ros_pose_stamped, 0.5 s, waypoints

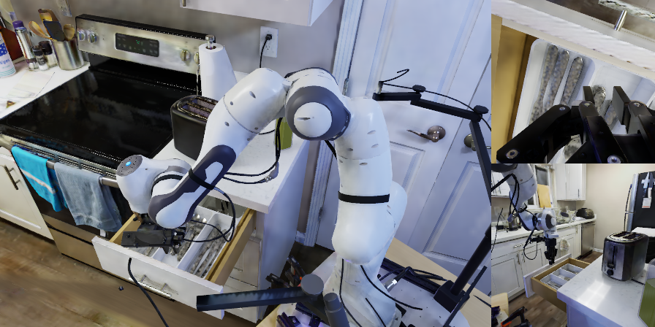R 425 307 -31, -8 -17 -98, 75 64 -17, 25. Camera -222 630 863, 56 -54 -63, -69 -73 1
pose: {position: {x: 0.4246, y: 0.3065, z: -0.0310}, orientation: {x: -0.412, y: -0.906, z: 0.092, w: 0.002}}
gripper: {position: 0.0254}

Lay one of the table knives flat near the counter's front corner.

pose: {position: {x: 0.4163, y: 0.2589, z: -0.0344}, orientation: {x: -0.515, y: -0.856, z: 0.035, w: -0.003}}
gripper: {position: 0.0253}
